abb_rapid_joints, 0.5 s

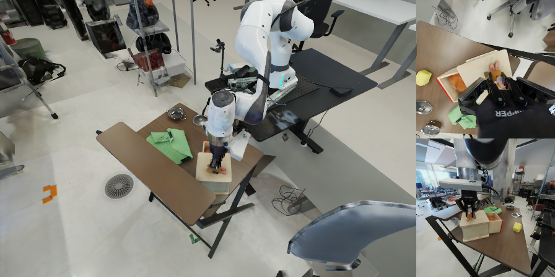R joints 25 52 11 -78 -11 134 86, 633 423 135, 5 9 -99, 73 67 10, 31. Camera 892 842 895, -30 -58 -76, -89 46 0
MoveAbsJ [25.0,52.3,10.8,-77.6,-10.7,134.1,85.8], vmax, fine, tool0;
g_MoveTo 31.0;

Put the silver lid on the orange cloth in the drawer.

MoveAbsJ [24.7,50.3,11.1,-78.8,-10.5,133.1,85.7], vmax, fine, tool0;
g_MoveTo 54.5;
